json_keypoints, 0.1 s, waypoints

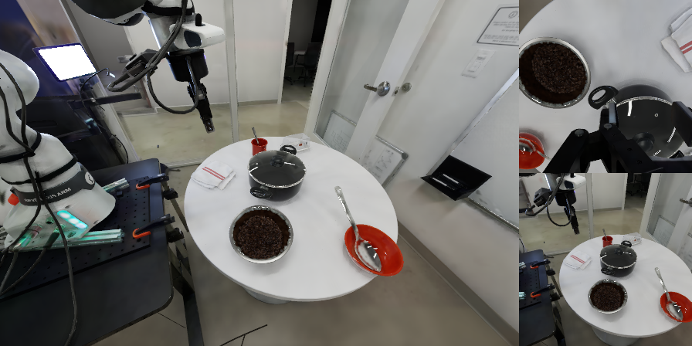R 379 -50 362, 14 -3 -99, 8 100 -2, 50. Camera 298 -501 568, 36 67 -64, 89 -45 3
{"arm": {"points": [362.2, -46.1, 481.0, 375.7, -85.1, 363.0, 381.5, -15.2, 361.4]}}

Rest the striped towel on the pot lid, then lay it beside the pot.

{"arm": {"points": [365.0, -9.8, 456.6, 379.3, -47.8, 338.3, 384.5, 22.7, 337.4]}}
